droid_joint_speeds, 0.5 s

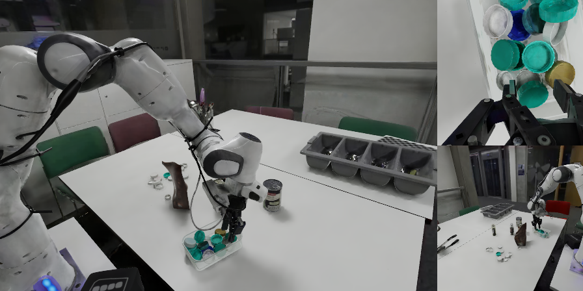R joints -25 32 -5 -116 3 133 -4, 461 -264 45, -22 11 -97, 45 89 0, 48. Camera 30 -659 636, 66 63 -42, 67 -74 -6

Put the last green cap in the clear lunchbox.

[0.05, -0.35, 0.00, -0.27, -0.02, -0.05, 0.10, 0.45]
